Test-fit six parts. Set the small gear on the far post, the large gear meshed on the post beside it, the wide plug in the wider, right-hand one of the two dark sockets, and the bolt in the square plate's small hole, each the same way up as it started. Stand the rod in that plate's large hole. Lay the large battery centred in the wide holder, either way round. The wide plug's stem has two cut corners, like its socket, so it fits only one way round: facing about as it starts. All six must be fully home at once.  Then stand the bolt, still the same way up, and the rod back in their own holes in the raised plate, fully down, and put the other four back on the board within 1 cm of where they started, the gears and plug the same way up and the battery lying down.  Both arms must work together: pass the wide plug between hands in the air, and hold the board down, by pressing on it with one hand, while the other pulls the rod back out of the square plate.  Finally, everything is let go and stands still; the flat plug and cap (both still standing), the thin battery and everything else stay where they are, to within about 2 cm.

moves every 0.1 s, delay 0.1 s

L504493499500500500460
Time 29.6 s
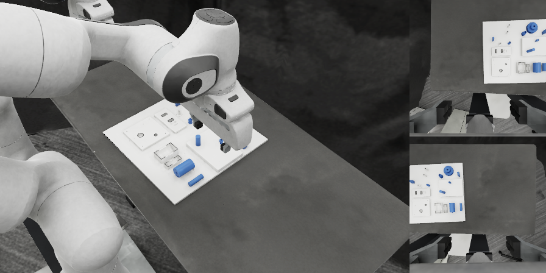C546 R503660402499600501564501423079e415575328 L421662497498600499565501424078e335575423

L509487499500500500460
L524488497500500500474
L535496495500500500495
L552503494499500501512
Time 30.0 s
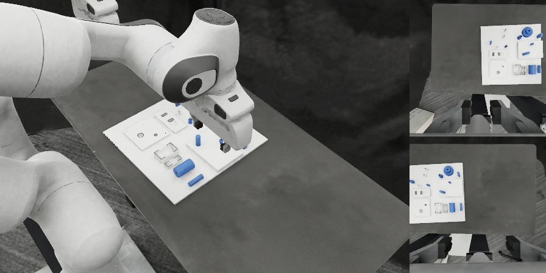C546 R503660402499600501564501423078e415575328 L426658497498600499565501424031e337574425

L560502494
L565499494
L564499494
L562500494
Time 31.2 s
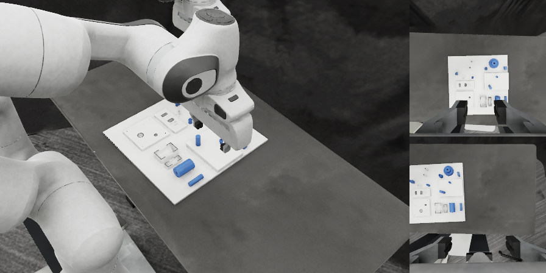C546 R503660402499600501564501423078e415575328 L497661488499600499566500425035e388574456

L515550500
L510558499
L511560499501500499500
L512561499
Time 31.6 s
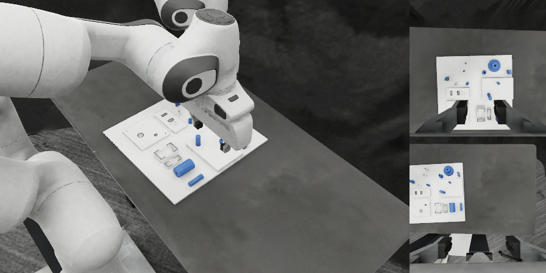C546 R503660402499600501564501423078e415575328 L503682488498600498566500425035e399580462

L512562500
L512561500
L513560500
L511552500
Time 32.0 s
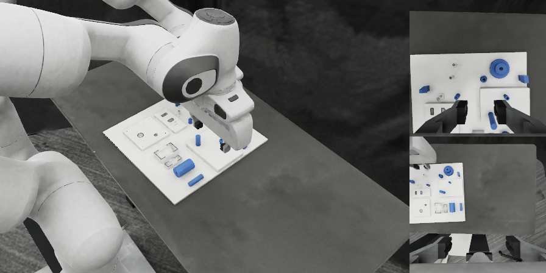C546 R503660402499600501564501423078e415575328 L507708487499600499566500425035e411591467

L510544500
L507528501
L505519500501499499500
L502508501
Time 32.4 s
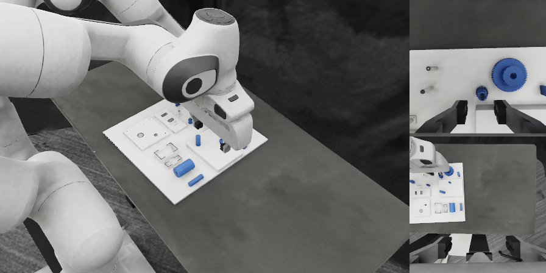C546 R503660402499600501564501423078e415575328 L510725487499600499566500425035e420601470

L501503501
hold
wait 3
L501505499
L503509499
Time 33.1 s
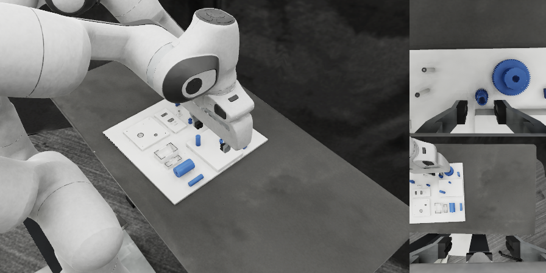C546 R503660402499600501564501423078e415575328 L511726487500600500567500425035e421602470

L503511499
L502510501
L500505501
hold
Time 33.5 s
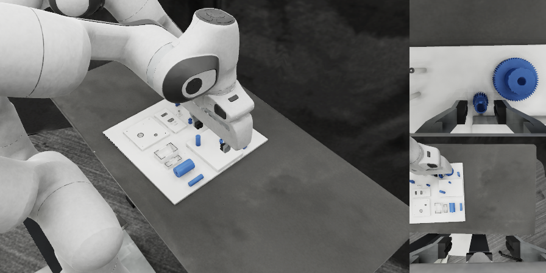C546 R503660402499600501564501423078e415575328 L511730487500600500567500425035e422604470

hold
hold
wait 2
L500500500500500500465
L500500500500500500465
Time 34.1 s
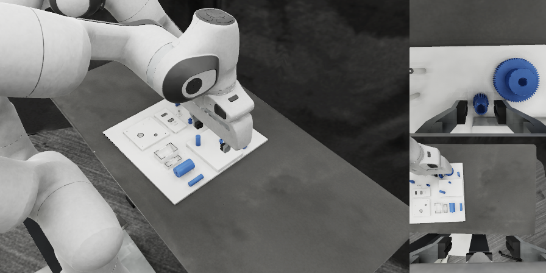C546 R503660402499600501564501423078e415575328 L511730487500600500567500425028e422604470

L500491501500500500480
L499483503500500500487
L495476516500500501487
L491477528499500501487
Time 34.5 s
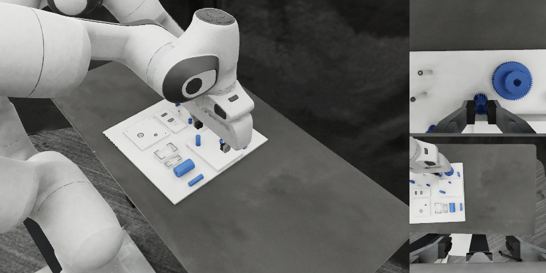C546 R503660402499600501564501423078e415575328 L512726488500600500567500425014e421603471

L488488541
L488497544
L491502536
L494501528
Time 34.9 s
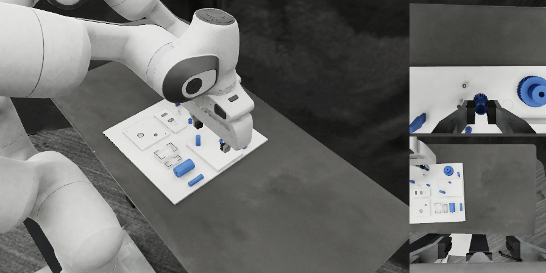C546 R503660402499600501564501423078e415575328 L507721505500600500567500426014e417600475

L497504514
L498509506
L500508500
L501503500
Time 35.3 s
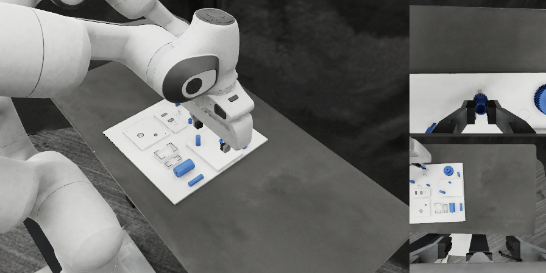C546 R503660402499600501564501423078e415575328 L505724511499600500567500426014e417602478

L501498501
hold
hold
hold
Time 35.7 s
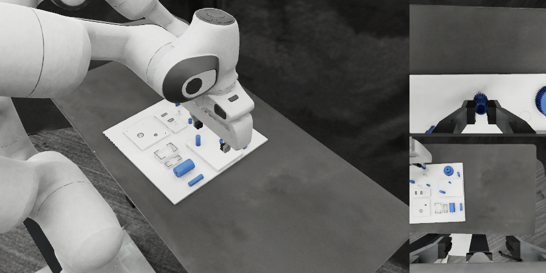C546 R503660402499600501564501423078e415575328 L506724511499600500567500425014e417603479

hold
L500501500
L499503500
L500504500
L500504500
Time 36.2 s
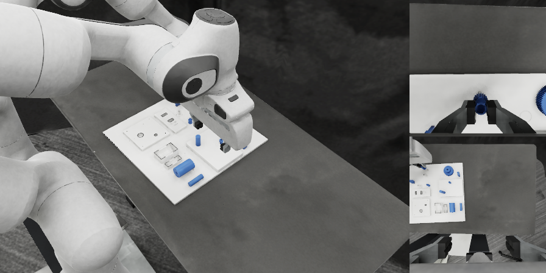C546 R503660402499600501564501423078e415575328 L505724511499600499567500425014e417603479

L501505500
L501507501
L501508501
L501508500
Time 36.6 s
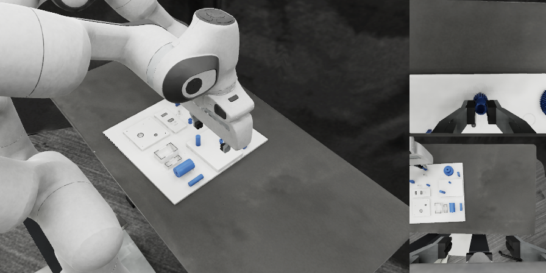C546 R503660402499600501564501423078e415575328 L505726511499600499567500425014e418604479

L501507500
L501506500
L501506500
L501505500
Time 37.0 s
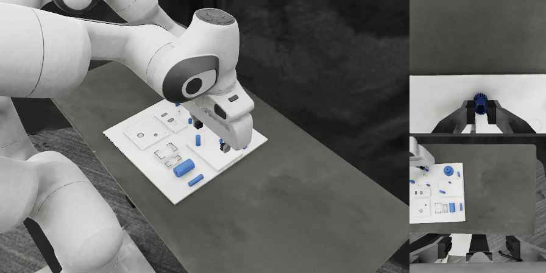C546 R503660402499600501564501423078e415575328 L505729511499600499567500425014e419605479

L501504500
L501504500
L501502500
L501502500
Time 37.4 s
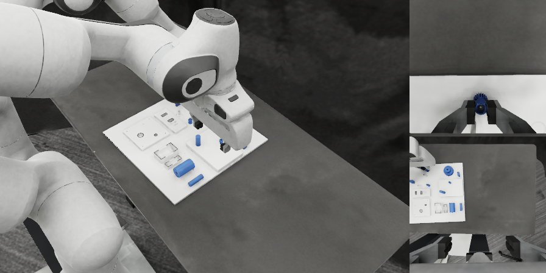C546 R503660402499600501564501423078e415575328 L505730511499600499567500425014e419606479

L501502500
L501502500
L501502500
L501502500
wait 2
L500501500500500500538
L500500500500500500538
L501492500500500500534
L501482500500500500513
L506478490
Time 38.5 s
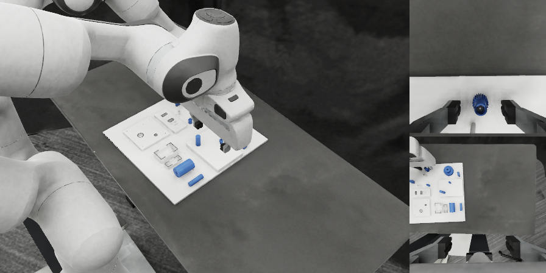C546 R503660402499600501564501423078e415575328 L506729511500600499566500425054e419606479

L510481481
L520491468
L525497463
L529499459
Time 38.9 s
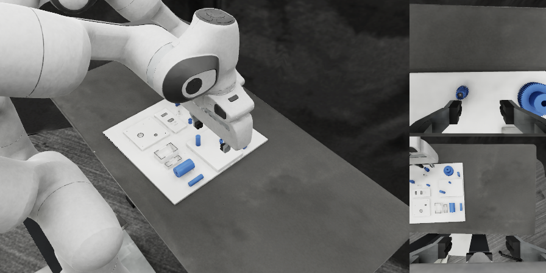C546 R503660402499600501564501423078e415575328 L512723502499600499566500425051e420604475

L530499459
L525499467
L520499474
L512504486
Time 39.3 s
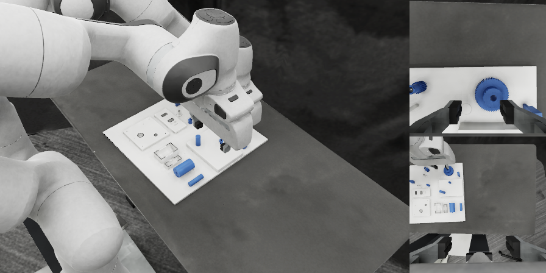C546 R503660402499600501564501423078e415575328 L523724486499600499566500425051e425608469

L507507492
L502505498
hold
L501496502
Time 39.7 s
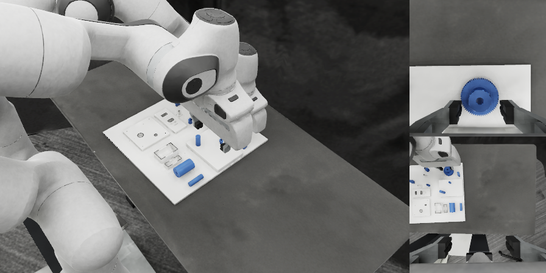C546 R503660402499600501564501423078e415575328 L526727482499600499566500425051e428611467

L500497501
L499498500
hold
hold
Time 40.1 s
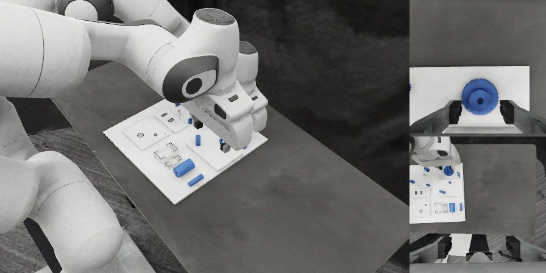C546 R503660402499600501564501423078e415575328 L526726483499600499567500425051e428611467

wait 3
L500505500
L501510501
L501513501
L502512501
L502505500
L502501500
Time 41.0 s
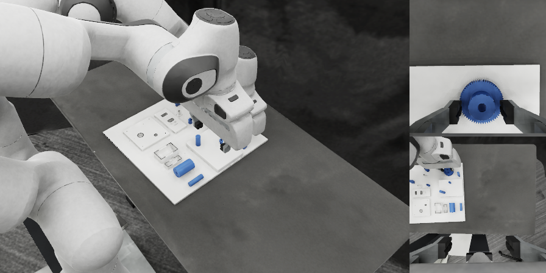C546 R503660402499600501564501423078e415575328 L525730483499600499567500425051e429613468

hold
hold
hold
L500500500500500500476
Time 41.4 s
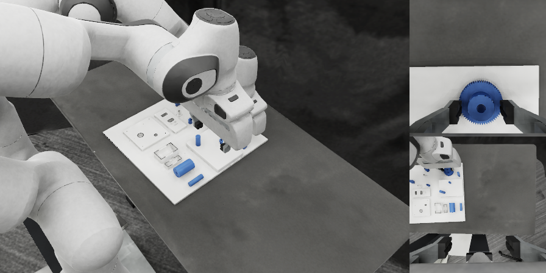C546 R503660402499600501564501423078e415575328 L526730483499600499567500425051e429613468

L500500500500500500476
L499491501500500500489
L498483502500500500495
L486476511500500500495
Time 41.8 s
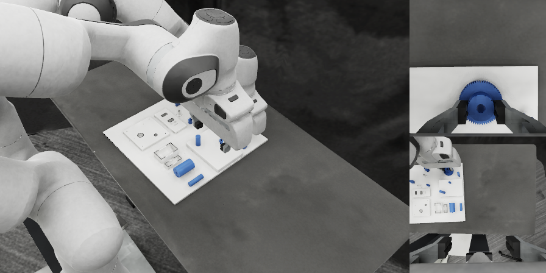C546 R503660402499600501564501423078e415575328 L526728483499600499567500425033e428612468

L475476519500500500495
L462488529499500500505
L458497533
L457503533
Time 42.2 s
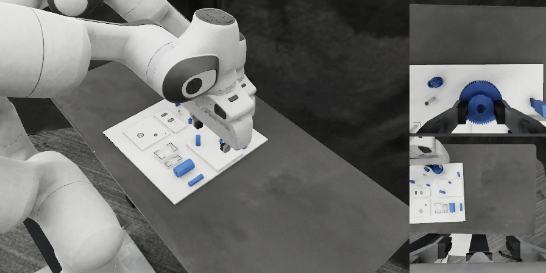C546 R503660402499600501564501423078e415575328 L515721492498600500567501426033e421602470

L458500533
L467497525
L474498518
L487505508
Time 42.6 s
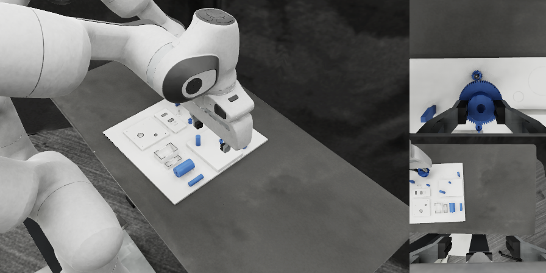C546 R503660402499600501564501423078e415575328 L499721505499600499567500426033e414597475

L494510504
L499507501
L500503500
hold
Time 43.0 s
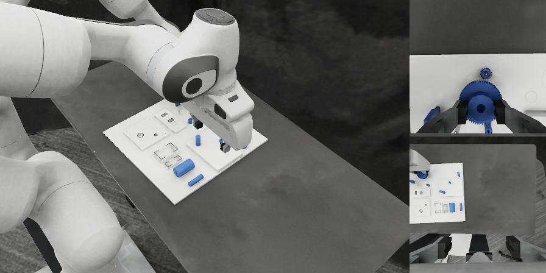C546 R503660402499600501564501423078e415575328 L496724507499600499567500426033e413597476

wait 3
L500501500
L500503500
L500504500
L500504500
L501506500
L501507501
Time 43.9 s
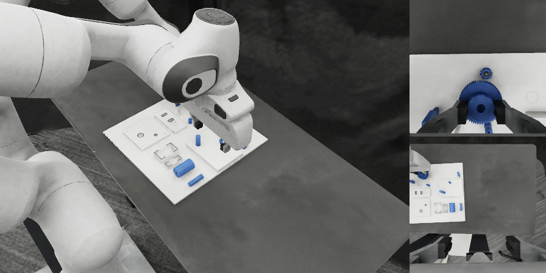C546 R503660402499600501564501423078e415575328 L496725507499600499567500425033e414597476

L501508501
L501508501
L501508500
L501507500
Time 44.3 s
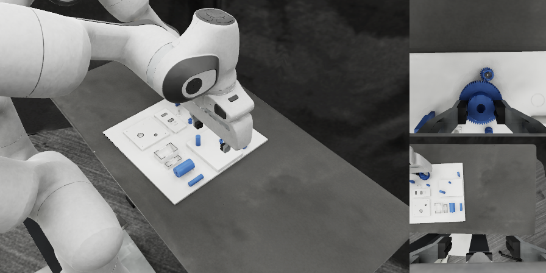C546 R503660402499600501564501423078e415575328 L496728507499600499567500425033e415599477

L501506500
L501505501
L501505501
L501504501
